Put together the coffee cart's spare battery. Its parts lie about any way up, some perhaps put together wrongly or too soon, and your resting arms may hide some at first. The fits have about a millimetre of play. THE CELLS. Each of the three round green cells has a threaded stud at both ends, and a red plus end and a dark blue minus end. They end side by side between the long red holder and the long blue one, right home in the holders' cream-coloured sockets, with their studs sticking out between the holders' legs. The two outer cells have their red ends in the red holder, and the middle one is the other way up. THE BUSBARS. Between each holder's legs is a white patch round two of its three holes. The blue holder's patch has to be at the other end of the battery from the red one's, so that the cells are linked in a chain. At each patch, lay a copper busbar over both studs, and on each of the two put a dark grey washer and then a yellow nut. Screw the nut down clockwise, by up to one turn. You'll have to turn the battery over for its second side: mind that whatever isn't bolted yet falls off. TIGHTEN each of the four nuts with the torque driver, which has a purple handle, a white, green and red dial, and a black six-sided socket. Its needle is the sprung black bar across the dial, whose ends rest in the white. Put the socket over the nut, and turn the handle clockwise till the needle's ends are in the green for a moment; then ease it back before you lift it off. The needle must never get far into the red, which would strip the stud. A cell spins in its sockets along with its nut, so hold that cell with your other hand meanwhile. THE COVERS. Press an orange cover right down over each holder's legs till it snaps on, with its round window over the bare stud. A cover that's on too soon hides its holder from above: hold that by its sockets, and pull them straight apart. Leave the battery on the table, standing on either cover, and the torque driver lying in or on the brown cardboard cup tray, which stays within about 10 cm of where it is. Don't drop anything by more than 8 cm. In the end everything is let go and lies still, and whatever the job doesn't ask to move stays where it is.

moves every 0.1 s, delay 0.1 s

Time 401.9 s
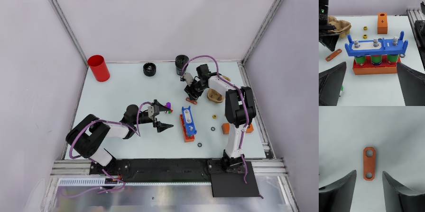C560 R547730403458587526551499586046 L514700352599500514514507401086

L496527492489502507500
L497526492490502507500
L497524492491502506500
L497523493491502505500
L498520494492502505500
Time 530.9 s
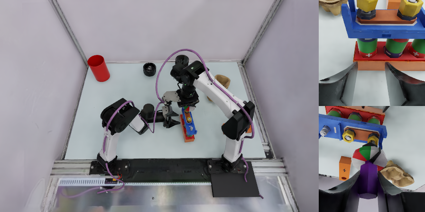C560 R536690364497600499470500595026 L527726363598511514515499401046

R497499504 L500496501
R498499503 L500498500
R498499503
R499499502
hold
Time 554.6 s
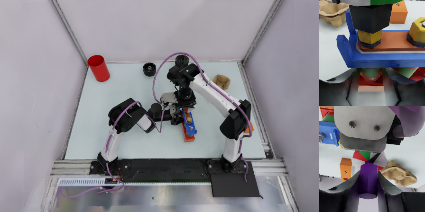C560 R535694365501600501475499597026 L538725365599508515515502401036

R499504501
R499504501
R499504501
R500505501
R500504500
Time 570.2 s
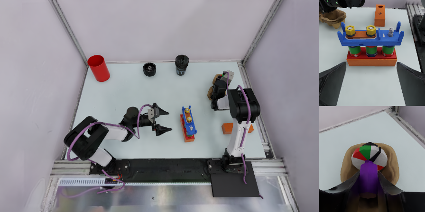C560 R598724427544518588589507454026 L513705349599506515515502401087

R499517496494499500490
R499517496494499500490
R499517496494499500490
R499516496494500500490
R499516496494499500490
R499515496494499500490
R499514495493499500507
R499511494493500500500
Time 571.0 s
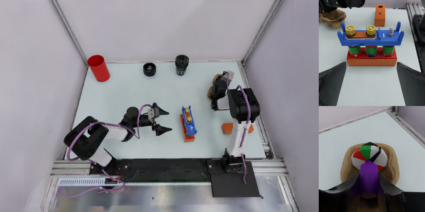C560 R598724427544518588589507454026 L513705349599506515515502401087

R499507495493500500514
R499502496494499500500
R499502496494500500500
R499503495494500500492
R500502495495500500521
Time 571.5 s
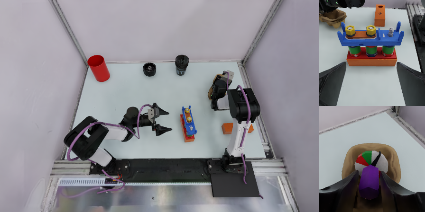C560 R598724427544518588589507455037 L513705349599506515515502401087

R500502495495500500523
R499503495494500500521
R500505495494500499500
R500504495494500499500
R500504496495500500500
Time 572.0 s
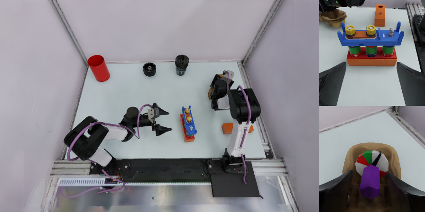C560 R598724427544519588589506455059 L513705349599506515515502401087

R500505496496500500500
R500503498
R500503499
R499502499
hold
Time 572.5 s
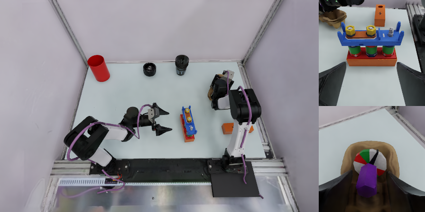C560 R598724426544521587589505454059 L513705349599506515515502401087

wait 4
R499498498499500500500
R498496495
R498494491496500500500
R498493487495501500500
R497480484496501499500
R494467482
R483460483497490496500
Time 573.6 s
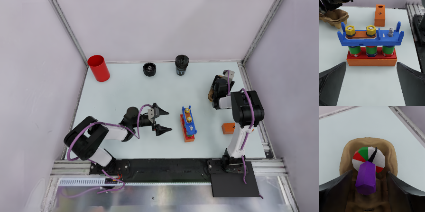C560 R598724421544530585589500454059 L513705349599506515515502401087

R473455487496479493500
R478465477490467488506
R485479465483458484506
R495493451477453481508
R503498446475451480500
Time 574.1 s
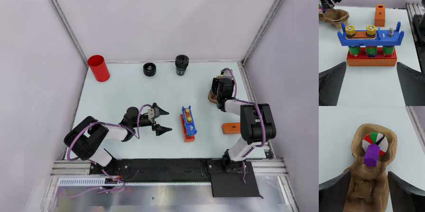C560 R593717409524544586597486480065 L513705349599506515515502401087

R503498446476449479506
R501500445477447479500
R501502446477446479505
R504499450478446479500
R507493457480446479505
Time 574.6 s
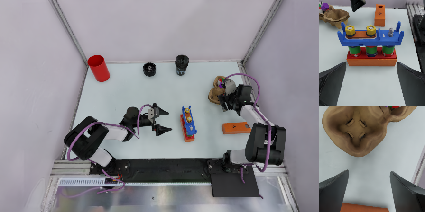C560 R599721383494574567588472538073 L513705349599506515515502401087

R510489462482447479500
R513491463482447479505
R515496463481448479500
R517503466480450479500
R521509467479452478500
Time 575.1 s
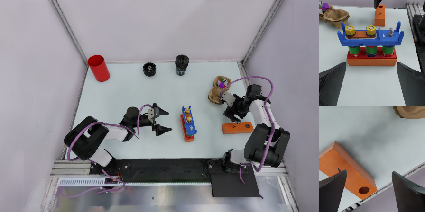C560 R603721364483593532546479586079 L513705349599506515515502401087

R520512473482457480500
R519512479485462483500
R513511488490471488500
R507514491492479492500
R504511498496486496500
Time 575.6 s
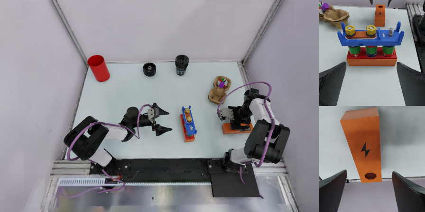C560 R608725351493600503504497600079 L513705349599506515515502401087

R503507505499490497500
R502504510502493498500
R501503511503494499500
R501503511503495499500
R501503511503495500500
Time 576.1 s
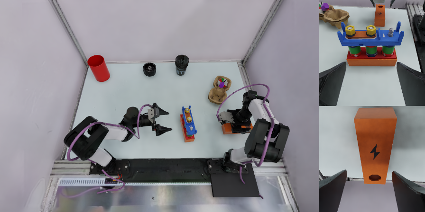C560 R608727349495600498497502600079 L513705349599506515515502401087

R501503511503496500500
R501502510503498500500
R502501509504499499500
R501499506503500499500
R501499504
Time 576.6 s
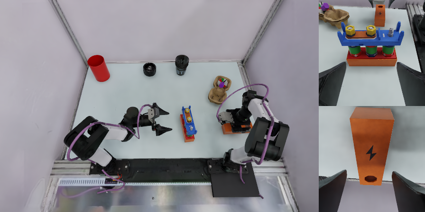C560 R608728351496600499494501600079 L513705349599506515515502401087

hold
hold
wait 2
R500508503502501500500
R499515506504501499500
R499519508505502499500
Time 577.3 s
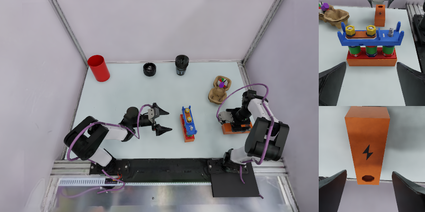C560 R609728352496600500493499600079 L513705349599506515515502401087

R499516509505502499500
R500512507503502500500
R500511503
R499511499499502501500
R498511496498502501500
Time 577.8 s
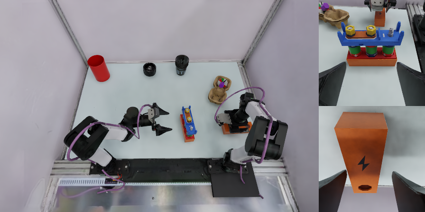C560 R608733353497600504493496600079 L513705349599506515515502401087

R498511496498502502500
R498511495498502502500
R498510495498502502500
R498507497498502501500
R499504498
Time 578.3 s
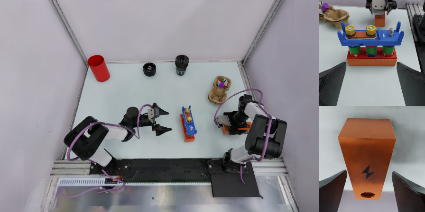C560 R608737351497600502493498600079 L513705349599506515515502401087

R499503499
R499502499
R499502499
R499502499
hold
R499501500500501501461
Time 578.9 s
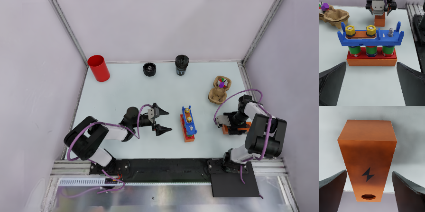C560 R608738351496600501494499600079 L513705349599506515515502401087

R499501500500501501461
R499500500500500501472
R499500500500500501489
R499500500500500501489
R499500500500500501489
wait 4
R499496497 L500499501
R498492495498500501490 L499498503500502500500
R497486494 L499498503
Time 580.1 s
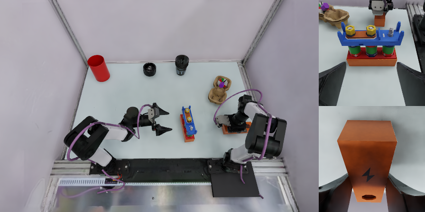C560 R608738351496600501495499600052 L513705349599506515515502401087

R496481493497499501490 L500498502
R497476494 L501498499
R500471497 L502498498
R500465493498500499490 L502498498
R498462486495500500490 L501498499
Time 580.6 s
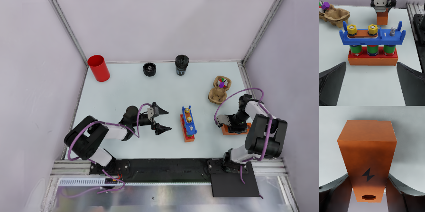C560 R606735349493600496495504600052 L512705350599506515515501401087

R498445483494504500490 L501498499
R498430483495508499490 L501498499
R491417489498520497490
R481413491500531495490
R462421489498540496490
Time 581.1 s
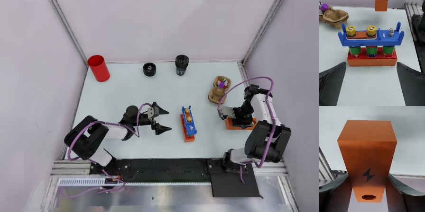C560 R605714349493600496504504600052 L512705349599506513513502401087

R450430488497546496490
R438445493499554498490
R431458502502560499490
R426477503501564500490
R422489504500566500490
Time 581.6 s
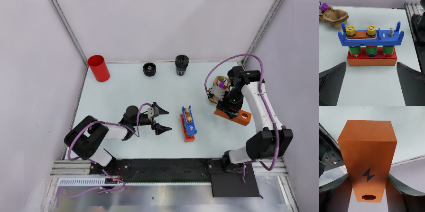C560 R582692352494600502548501588052 L512705349599506513513502401087

R420496503500566499490
R417498506501566498490
R421500510503561498490
R426500513505555498490
R439503518507542500490
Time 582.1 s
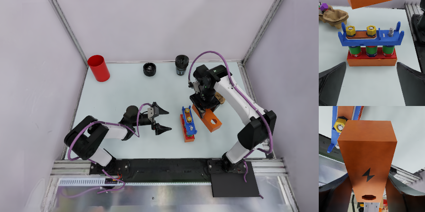C560 R551693351497600498590504543052 L512705349599506513513502401087

R451503522510530501490
R474508517509519500490
R490513511507512498490
R500509507506507497490
R504506506505504497490
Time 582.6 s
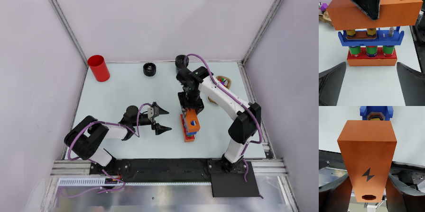C560 R536698353497600499599503515052 L512705349599506513513502401087

R503498508507502498490
R503496508507501498490
R504496507507501498490
R504496507506500498490
R503496506506500498490
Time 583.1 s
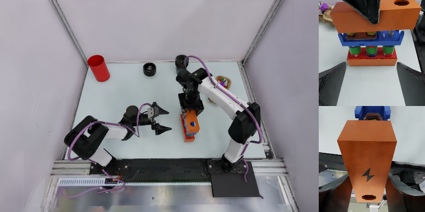C560 R537699353498600499599502512052 L512705349599506513513502401087

R503496504504500499490
R502496502503500500490
R501496501
R500496500
R500497499
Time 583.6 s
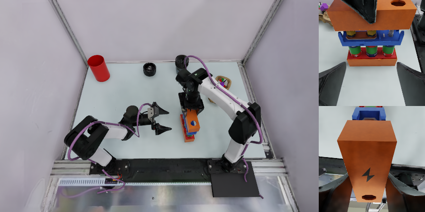C560 R537699354500600503599499512052 L512705349599506513513502401087

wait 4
R500503501
R500505502
R500507503
R500506503
R500505502
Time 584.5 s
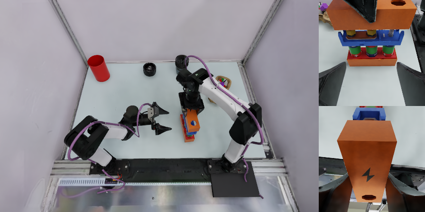C560 R537699355500600504599500512052 L512705349599506513513502401087

R500504502
R500504501
R500504501
R500504500
R500503501
R500503500
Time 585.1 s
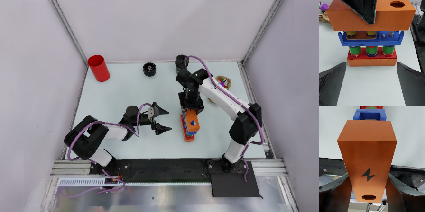C560 R537699355499600504599500512052 L512705349599506513513502401087

R500502501
R500502500
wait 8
R501502501498501499490
R501503502497502499490
R501502502498502499490
hold
R499496501
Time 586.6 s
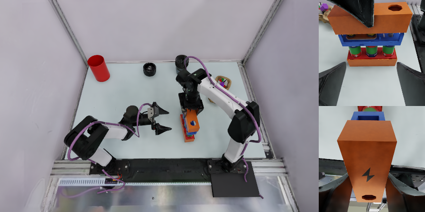C560 R537702355500600501599499512052 L512705349599506513513502401087

R499495501
R499495501
R499495501
R499495501
R499495501
R499495501
R500496500
R500497499
R501498498
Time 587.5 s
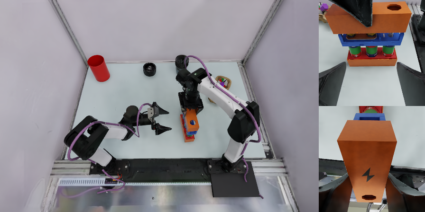C560 R537701356500600502599500511052 L512705349599506513513502401087

R501498498
R501499499
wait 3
R501499498
R501499497
R501499497
R501499497
R501500497
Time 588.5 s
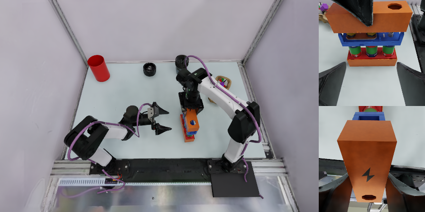C560 R537701356500600502599500511052 L512705349599506513513502401087

R501501497
R501501497
R501501498
R501502498
R501503498
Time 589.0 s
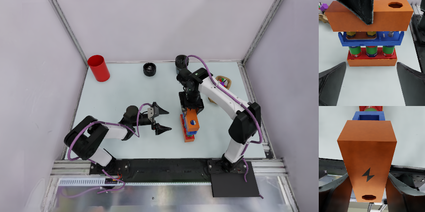C560 R537700356499600503599501511052 L512705349599506513513502401087

R502503498
R501502499
hold
hold
hold
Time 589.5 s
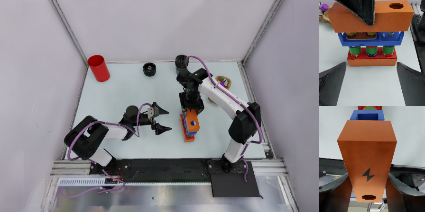C560 R538701355500600502599500511052 L512705349599506513513502401087

hold
R499501501
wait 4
R499503501500499500490
R499505501499499499490
R499508502498499498490
R499510502497499498490
R499510502497499498490
R499510502497499498490
R499509502497499498490
R499509502498499498490
R499507501
R499504501
hold
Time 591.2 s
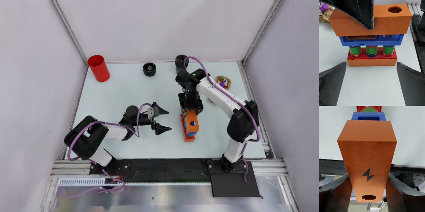C560 R537703355502600500599498510052 L512705349599506513513502401087

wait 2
R499503502502499502490
R498506503503499503490
R498506503503499503490
R499502501504499503490
R501499500504499504490
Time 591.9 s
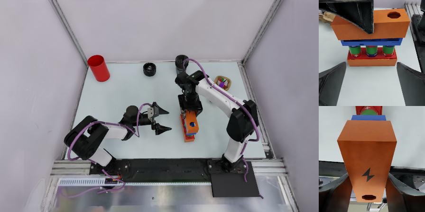C560 R537706355502600499599498511052 L512705349599506513513502401087

R502498498504499504490
R501494498504499504490
R501491499504499504490
R501491499503499503490
R501491499503500503490
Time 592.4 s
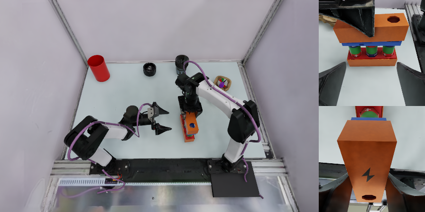C560 R537708355501600500599499511052 L512705349599506513513502401087

R501490499503500503490
R501490499503500503490
R501491500503500503490
R501494499
R500498499
hold
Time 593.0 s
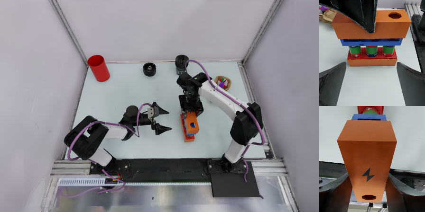C560 R538705355498600504599501512052 L512705349599506513513502401087

R499502500
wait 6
R499505501
R498509501
R499513502
R499516501
R499516501
R499515502
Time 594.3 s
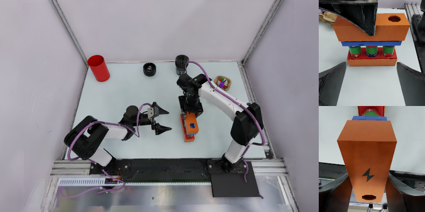C560 R537708355498600504599502512052 L512705349599506513513502401087

R499513502
R500515500
R501517499
R502516499
R501511500
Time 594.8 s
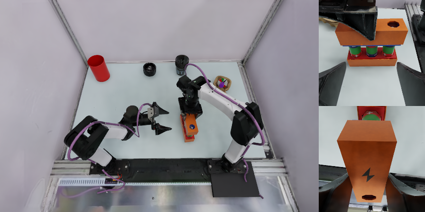C560 R537711355498600504599502512052 L512705349599506513513502401087

R500507500
R501507499
R501507499
R501507499
R501507499
R501507499
R501507499
R501503499499500499523
R501499499499500499523
R501499499499500499519
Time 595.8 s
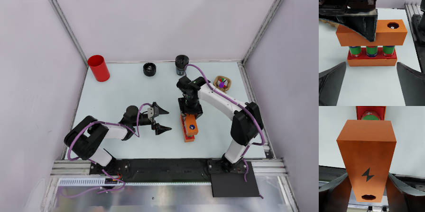C560 R537712355498600504599502513054 L512705349599506513513502401087

hold
hold
hold
R501495498499500499500
R503490497498500498500
R504482495497500497500
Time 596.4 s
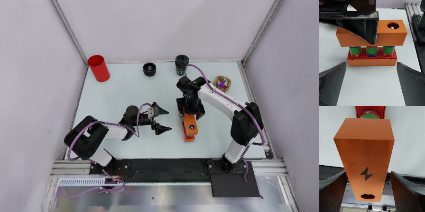C560 R538711354498600503599501513074 L512705349599506513513502401087

R505477493497500497500
R505471493497500497500
R506468494497500497500
R508469507504500500500
R510473518511500503500
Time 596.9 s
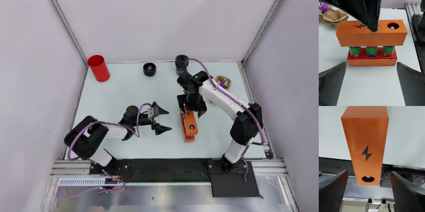C560 R538701354499600502599501513074 L512705349599506513513502401087

R537482518514504504500
R562482517518509505500
R578482511521513505500
R580482509521514504500
R561489508518511502500
